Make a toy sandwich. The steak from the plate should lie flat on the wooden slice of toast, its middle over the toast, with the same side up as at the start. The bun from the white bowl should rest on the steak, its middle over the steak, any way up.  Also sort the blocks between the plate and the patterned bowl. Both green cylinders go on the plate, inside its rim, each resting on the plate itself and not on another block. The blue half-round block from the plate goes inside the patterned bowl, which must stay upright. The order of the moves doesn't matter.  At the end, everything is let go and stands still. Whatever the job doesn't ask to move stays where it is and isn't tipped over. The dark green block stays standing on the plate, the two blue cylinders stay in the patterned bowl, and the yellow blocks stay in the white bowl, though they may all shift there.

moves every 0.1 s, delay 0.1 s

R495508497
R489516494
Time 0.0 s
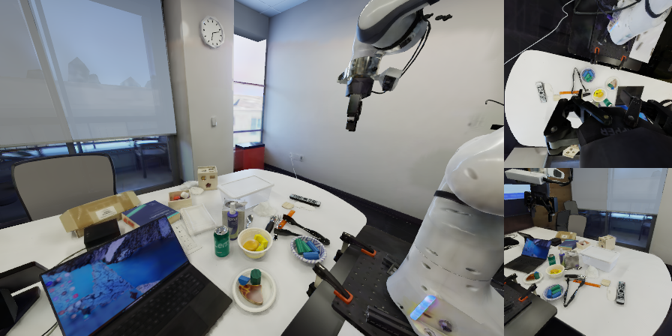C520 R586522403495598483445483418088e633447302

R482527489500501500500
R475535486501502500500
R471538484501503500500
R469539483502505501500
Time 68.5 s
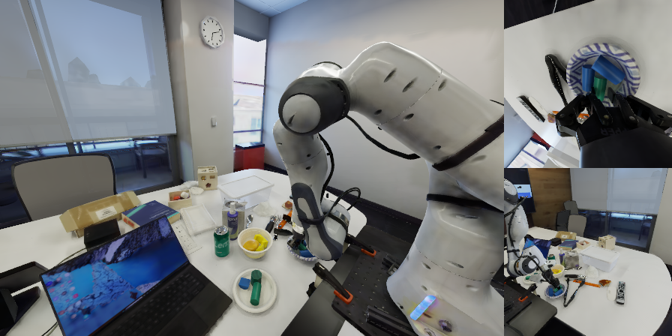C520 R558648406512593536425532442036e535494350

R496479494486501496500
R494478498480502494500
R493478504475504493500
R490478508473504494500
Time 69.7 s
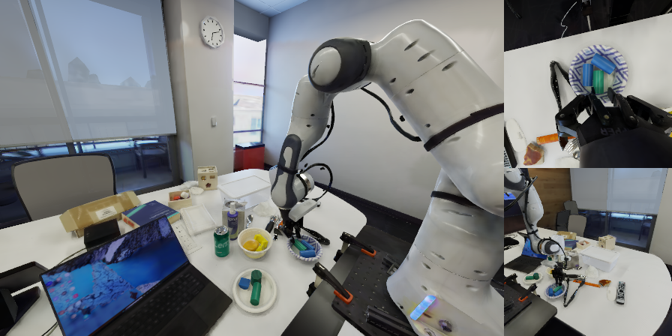C520 R555642408532594485422517440036e557478369

R497500501493498500500
R498501497496498500500
R499501496497498500500
R499499497497498500500
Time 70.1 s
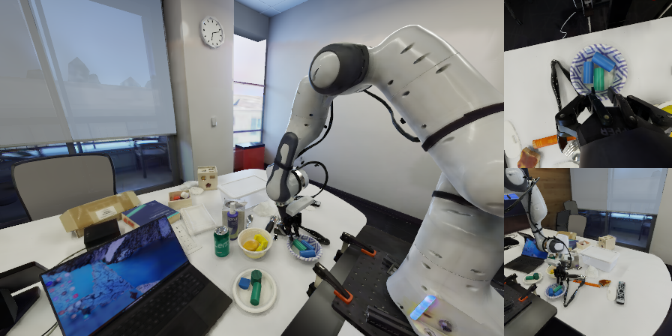C520 R555642410533592479421515440036e559479372

R499498499
R499497500
R500498501
hold
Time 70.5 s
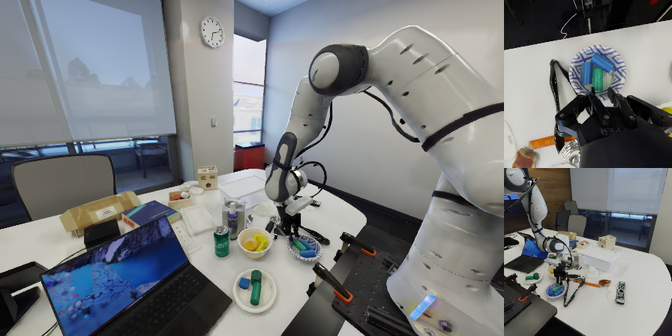C520 R554642409534592478422513438036e559479372

hold
hold
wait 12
R503502501495501500500
R505505502490502499500
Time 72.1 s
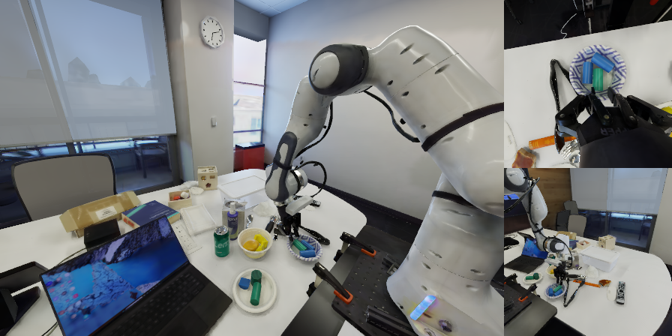C520 R554642409534591477422513438036e560479373

R505508502490502499500
R504513504491501500500
R503518502494500500500
R502521499497500500500
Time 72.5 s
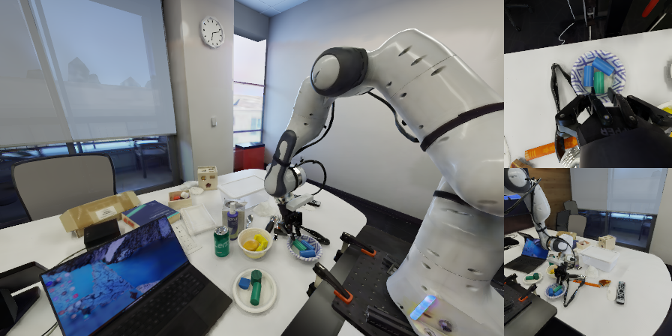C520 R556641409534589469421508439036e562480375

R501519499
R500518499
R500518500
R501517501
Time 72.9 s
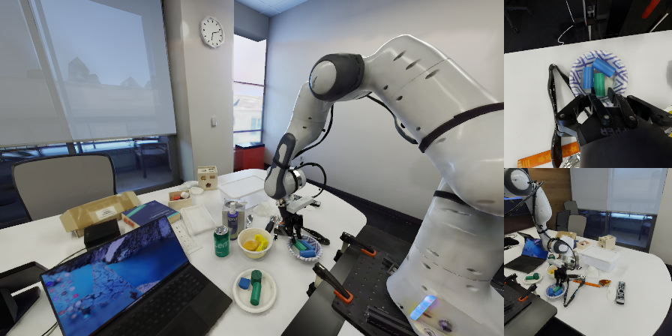C520 R557644408534588466421507439036e561483377

R501517502
R500516503
R499514504
R499513505
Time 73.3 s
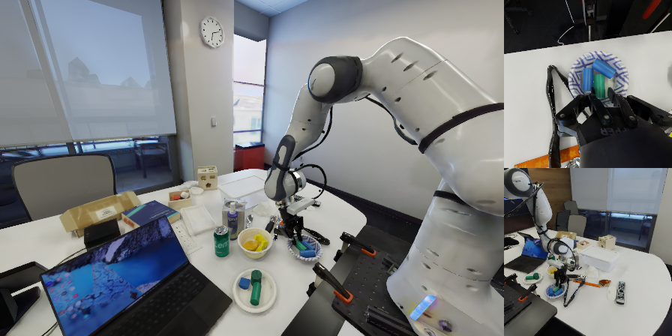C520 R558645407535587466421507439036e561484377

R499512505
R498512505
R499512505
R499511504
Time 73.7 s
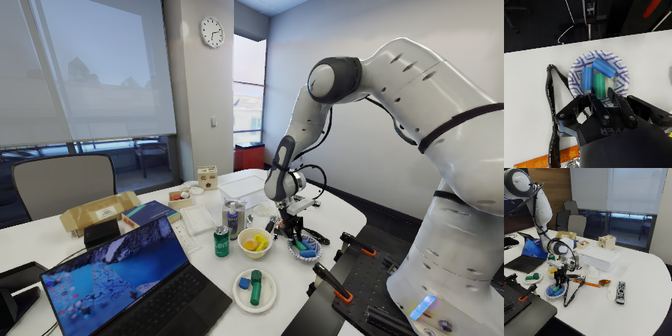C520 R558646407534588466421507439036e561484377

R500508503
R500505502500499500465
R502504501500499500464
R502503500500500500467
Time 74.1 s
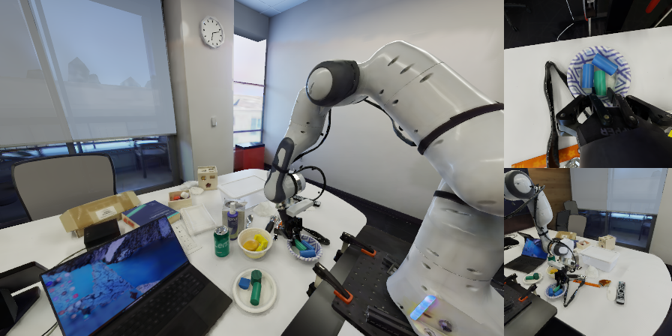C520 R557647408534588467421507439031e560486378

R502502500500500500472
R502502499500500500472
R502502499500500500472
R502502499
R502502499
R502502499
R502502499
R502502499
R502502499
R502502499
R502502499
R502502499
R502502499
R502502499
R502502499
R503502498
R505502497
R507502496
R508502495
R509502494
R511502493
R511502493
R511502493
R511502493
R511502493
R510499493
R510497493
R510492493
R509488493
R509480493
R508473493
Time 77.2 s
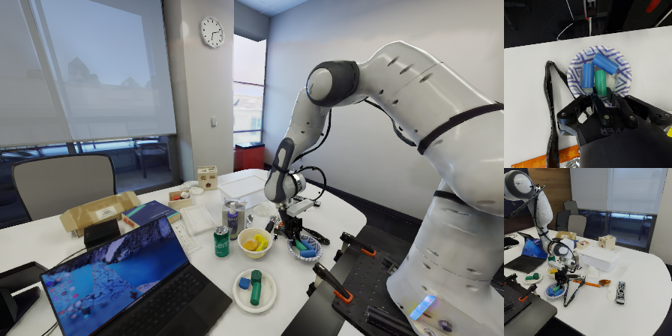C520 R557648408533588467421507439029e561485378

R505464492
R502456491
R500453489
R499454486
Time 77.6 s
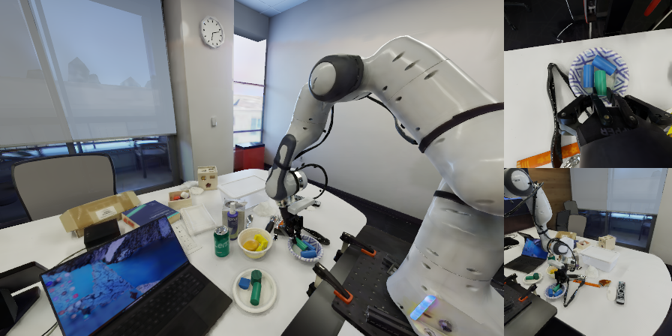C520 R557643408532589467421506439029e562482376

R500462486
R502471486
R504478487499499497490
R505482488499500497490
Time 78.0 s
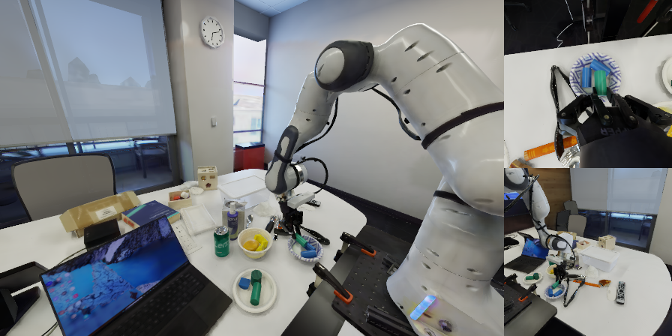C520 R556637407532589467421506439029e563477374

R506483490499500497490
R505483491499500497490
R504484493
R503488496
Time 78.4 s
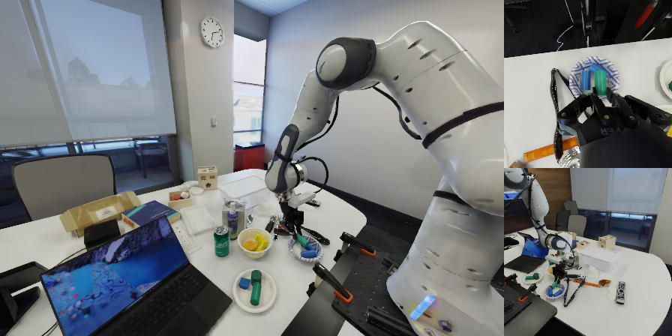C520 R557635405533588466421506439029e564475373

R503493498
R502498500
R502501501
R502503502
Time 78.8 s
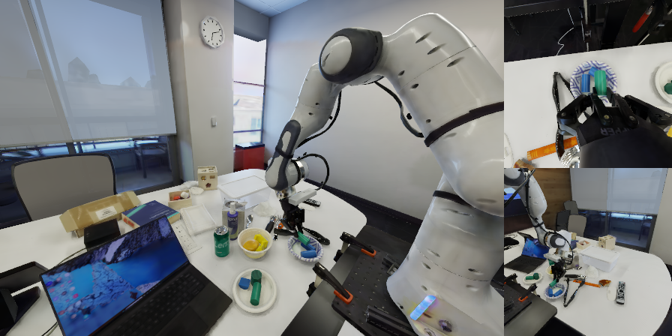C520 R557632404534588466421507439029e564473371

R501503502
R500503502
R500503502
R499503502
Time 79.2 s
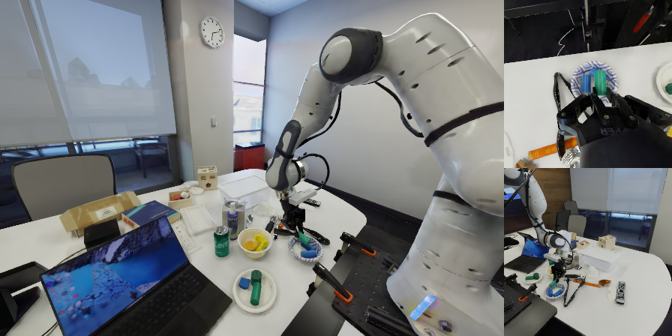C520 R557632404534588466421507439029e564473371

R499503502
R499503502
R499503502
R499503502
R499503502
R498502502
R498501502
R499501502
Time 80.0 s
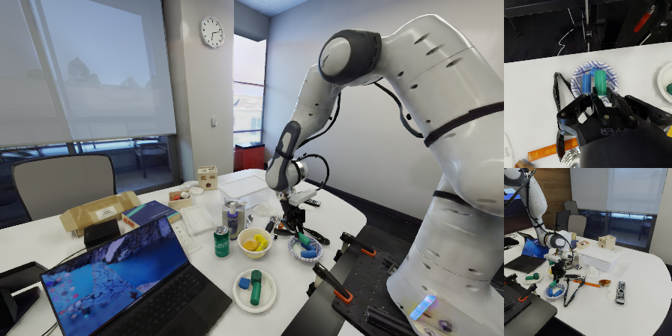C520 R557633404534588466421507439029e564474371

hold
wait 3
R494500492500502500490
R488500485500503500490
R479500474498509501490
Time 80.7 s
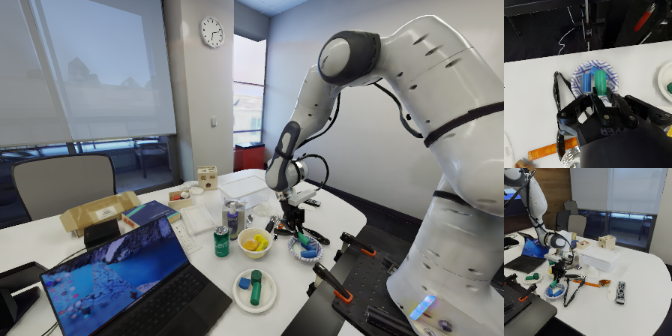C520 R557633404534588467421508440029e564474371

R472499465497515501490
R469499458496520501490
R469498455495522501490
R470497455495523501490
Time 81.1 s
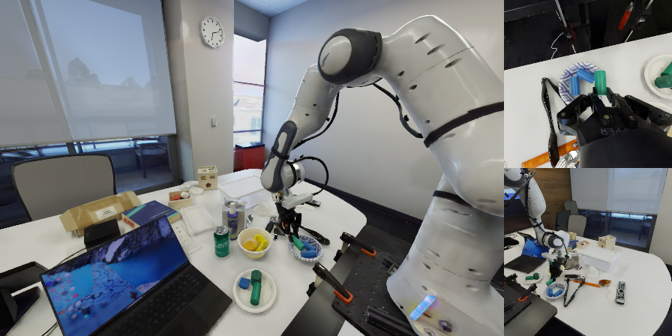C520 R549634397529588462414507450029e563474371

R470496455495523502490
R470495455495523502490
R470495455495523503490
R470494456495524503490
